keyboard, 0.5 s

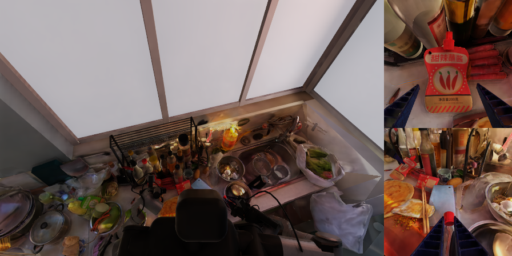R 214 1096 316, -68 34 64, 69 0 73, 17. L -245 1149 389, -14 81 57, 99 8 13, 95. Camera 1248, 0 79 62, 100 -1 0

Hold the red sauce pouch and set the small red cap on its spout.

R> x17 L> a1 f5 w1 k3 q2
